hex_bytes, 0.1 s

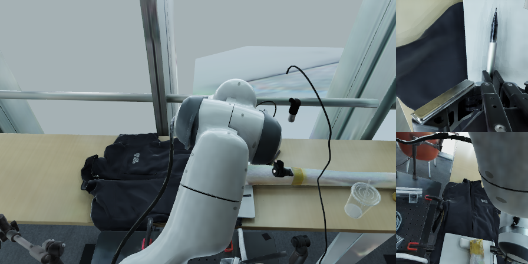R 89 934 807, -12 99 2, -13 1 -99, 9. Camera 978, 0 70 71, 100 0 0

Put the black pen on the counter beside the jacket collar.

6D686775681E7F37F1FF9
